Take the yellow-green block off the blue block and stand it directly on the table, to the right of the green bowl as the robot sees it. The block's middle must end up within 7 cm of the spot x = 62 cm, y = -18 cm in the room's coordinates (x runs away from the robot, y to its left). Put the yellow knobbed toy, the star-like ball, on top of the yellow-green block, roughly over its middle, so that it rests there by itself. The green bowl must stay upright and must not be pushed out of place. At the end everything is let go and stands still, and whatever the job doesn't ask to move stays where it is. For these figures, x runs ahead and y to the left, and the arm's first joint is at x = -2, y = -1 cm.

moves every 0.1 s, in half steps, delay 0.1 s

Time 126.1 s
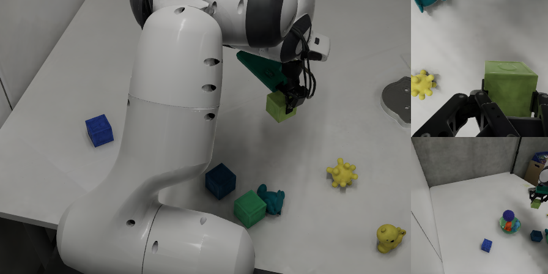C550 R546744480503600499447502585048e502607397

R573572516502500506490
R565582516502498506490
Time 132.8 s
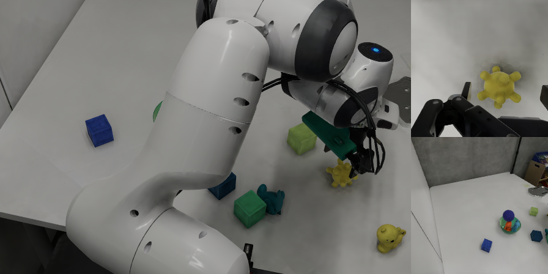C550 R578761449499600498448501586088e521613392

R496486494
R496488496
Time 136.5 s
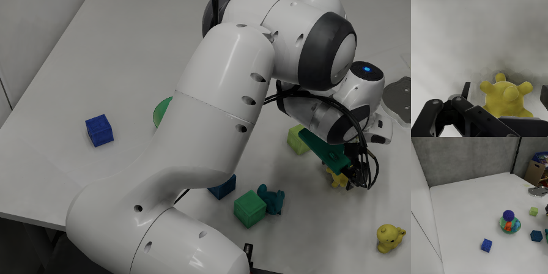C550 R579774449501600498448502586088e523622397

R496518500
R496514502
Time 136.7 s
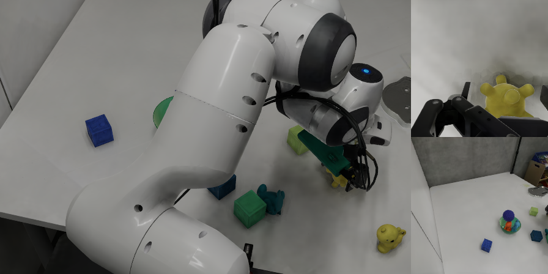C550 R579775448501600498448502586088e523623397

R498508504
R498504504
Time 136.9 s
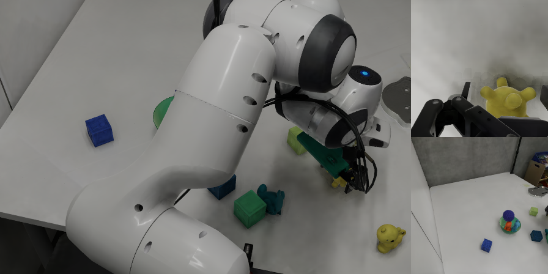C550 R578776448501600498448502586088e523623397

R498500504
hold
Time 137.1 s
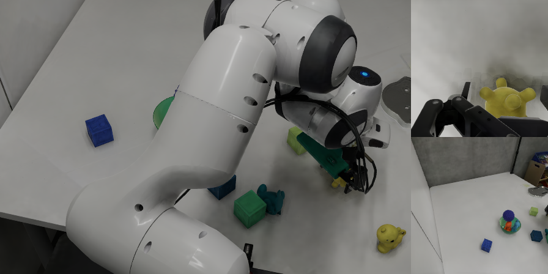C550 R578776448501600498448502586088e524624397

hold
hold
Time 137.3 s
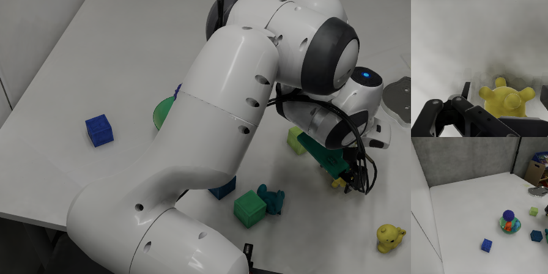C550 R578777448500600499448501586088e525624397

hold
hold
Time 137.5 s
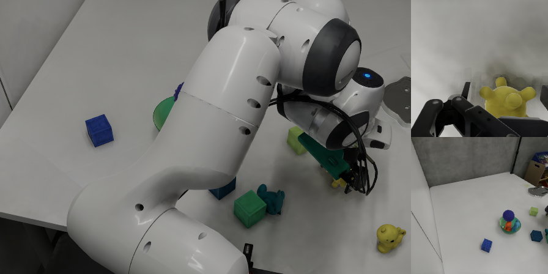C550 R579777448500600500448500586088e525624396

hold
hold
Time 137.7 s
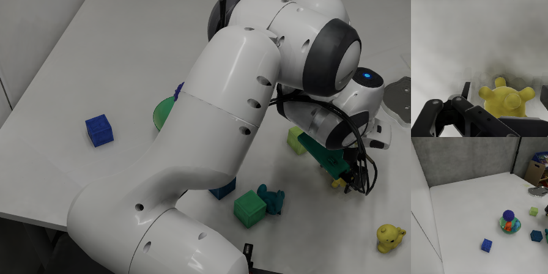C550 R578777449500600500448500586088e525624396

R500498498500500500460
R500498498500500500460
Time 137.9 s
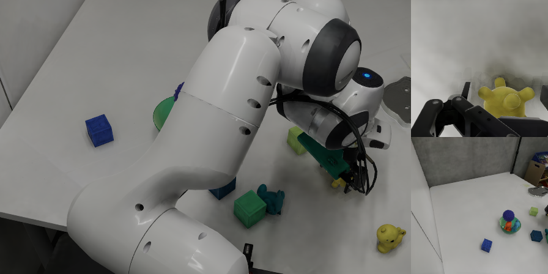C550 R578777449500600500448500586087e525624396

R500496498500500500460
R500496498500500500460
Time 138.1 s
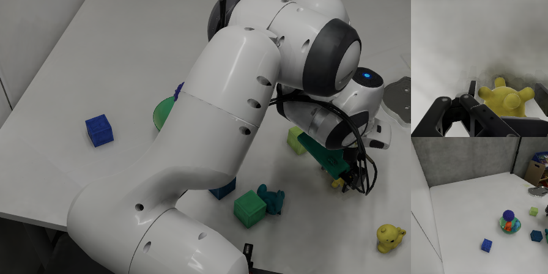C550 R578777449500600500448500586076e525624396

R500496498500500500460
R498496498500500500460
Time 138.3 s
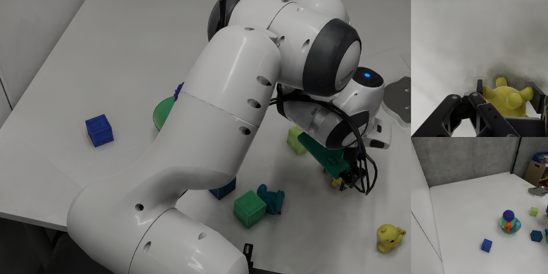C550 R578776449500600500448500586059e525624396

R500480496500500500460
R500464496500500500460
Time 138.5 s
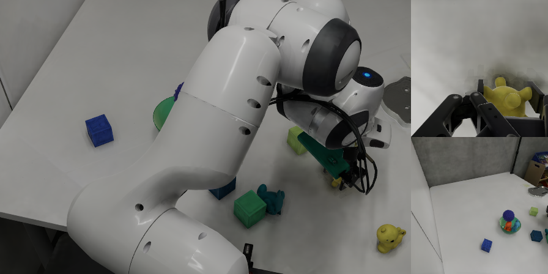C550 R578776449500600500448500586058e525623396

R500438496500500500460
R498418492
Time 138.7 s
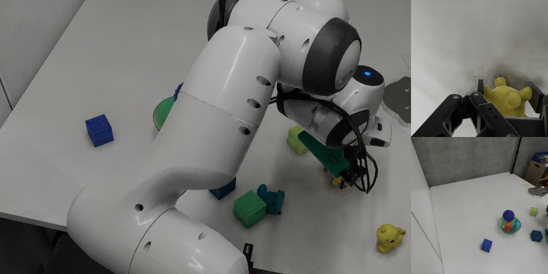C550 R579775450500600501448500586058e525622396

R493404490
R487398489
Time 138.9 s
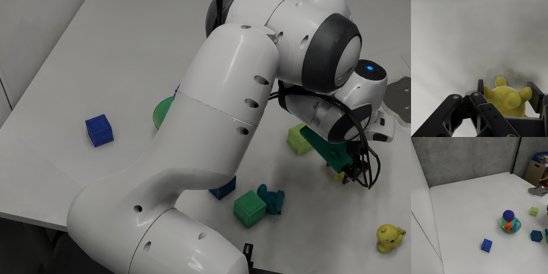C550 R580770450501600502449499586058e524619395

R474406502494500502490
R463418514494500502490
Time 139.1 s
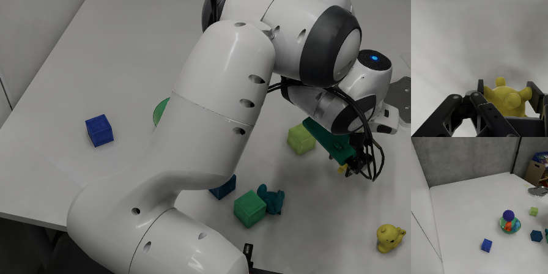C550 R580765451501600502449498586058e523616393

R452444531494500500490
R444466541494502500490
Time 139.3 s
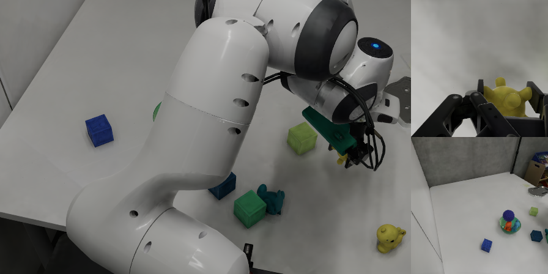C550 R579759453500600503448498585058e521612392

R443484547492502500490
R447494553492504500490
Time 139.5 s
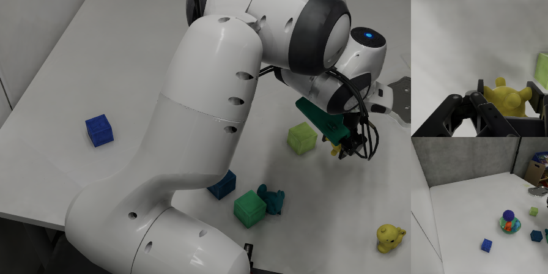C550 R575755457500600503447497585058e518610392

R453496559492504498490
R460498564492504498490
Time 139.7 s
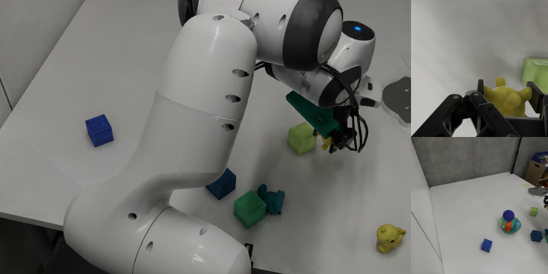C550 R570755461499600503447497585058e516610393

R462504566492504498490
R466508564492504496490
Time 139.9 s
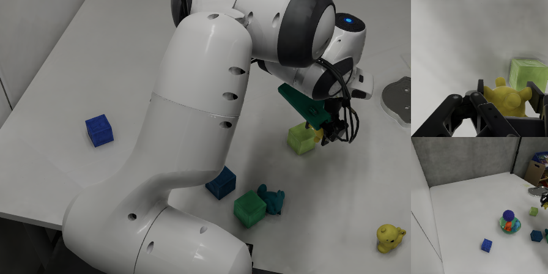C550 R566753465498600503447497585058e513610394

R481510547492504496490
R486520539492504496490
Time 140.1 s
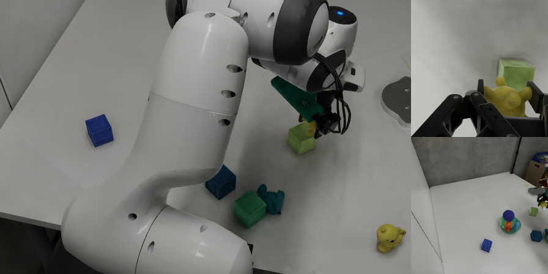C550 R561753472498600503447496585058e511612396

R492524533492504496490
R494528528492504496490
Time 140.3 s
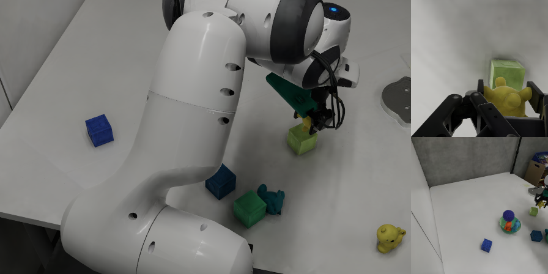C550 R559754474498600503447497585058e510613398

R495526524492504496490
R497526518494504496490
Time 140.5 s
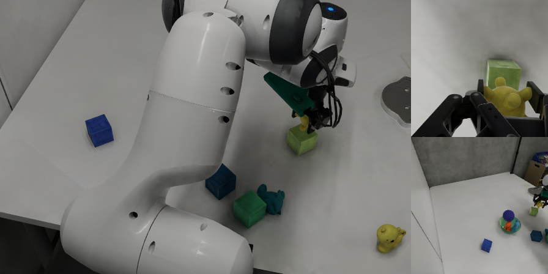C550 R558755476498600503447497585058e510615399

R501526512494504496490
R503526510494504496490
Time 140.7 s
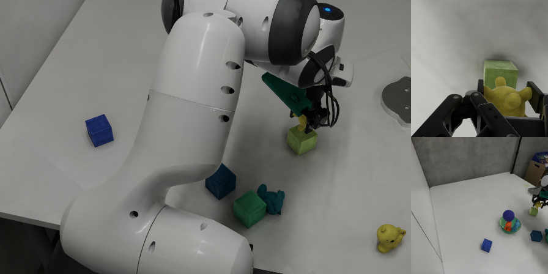C550 R558757477498600502447497585058e510616400

R504522508494504496490
R504522508494504496490
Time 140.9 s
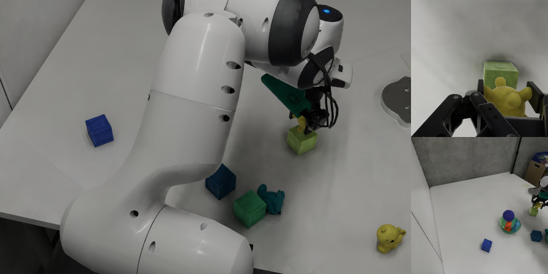C550 R557758478498600502447497585058e510617400

R504524508496504496490
R504524508496504496490
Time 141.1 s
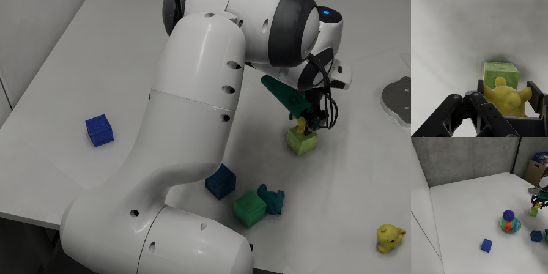C550 R557759478498600502447498585058e510618401

R504520508496504496490
R504516508496504496490
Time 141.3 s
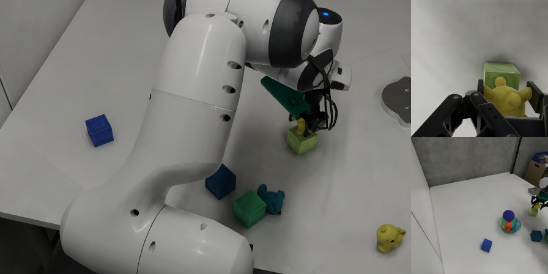C550 R557760477498600501447498585058e510619401

R505512510496504496490
R504508508496504496490
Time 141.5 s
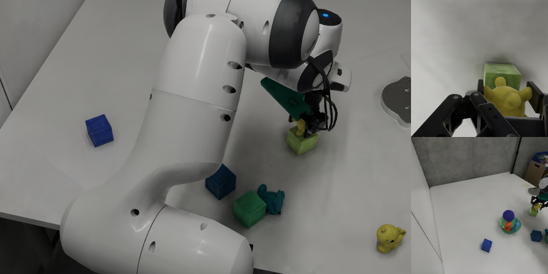C550 R557761478498600501447498585058e510619402

R504508508496504496490
R502508506496504496490
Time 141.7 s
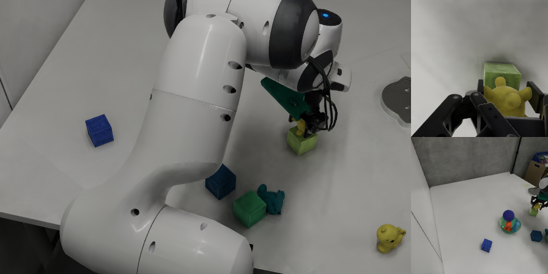C550 R558761478498600501447498585058e511619402

R502508506
R500506502
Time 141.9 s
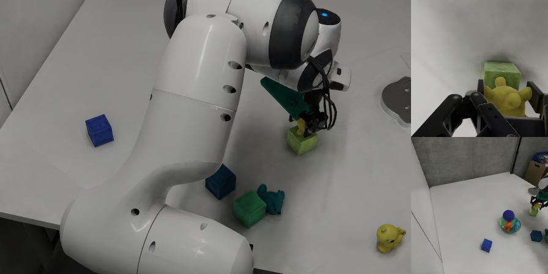C550 R558761478499600501448499585058e510620402

hold
hold
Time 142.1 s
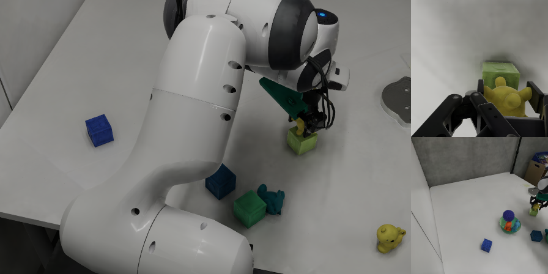C550 R558762479500600500448500586058e510621403

R504496496
R504496496
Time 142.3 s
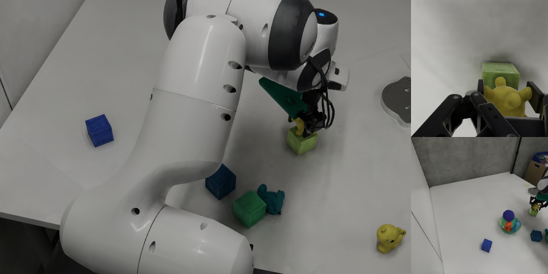C550 R557762479500600500449500586058e510621403

R502496498
hold
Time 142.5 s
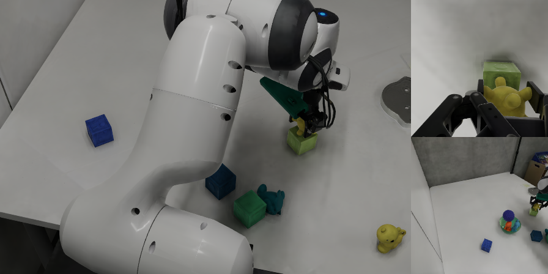C550 R558762479500600499449500586058e510621403

hold
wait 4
R500498498500500500531
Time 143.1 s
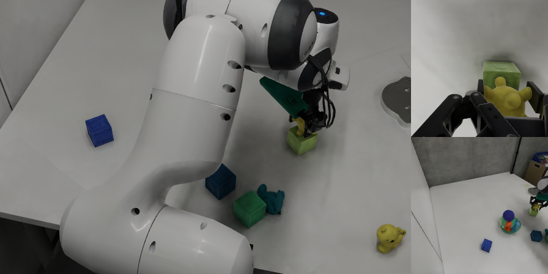C550 R558762479500600499449501586058e510621403

R500498498500500500531
R498496498500500500531
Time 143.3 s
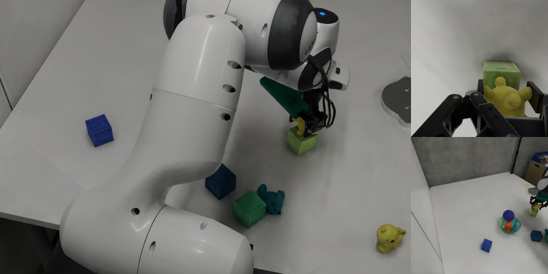C550 R558762479500600499449501586061e510621403

R498496498500500500523
R498478498500500500514
